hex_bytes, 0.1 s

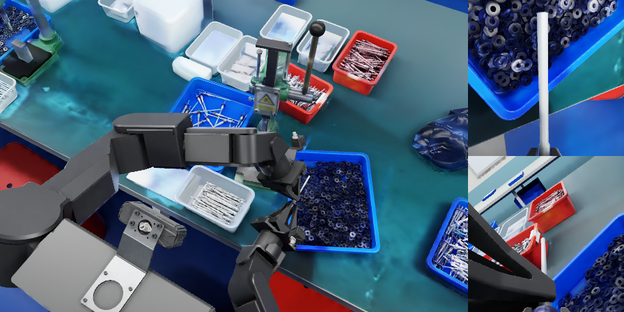R 135 970 491, 53 0 85, 69 58 -43, 13. L 146 963 518, 46 85 -27, 72 -53 -45, 6. Camera 1137, 0 84 55, 100 0 0

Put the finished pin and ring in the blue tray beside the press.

80680A7D9800800800BA87F48098027FE7F0802FFF
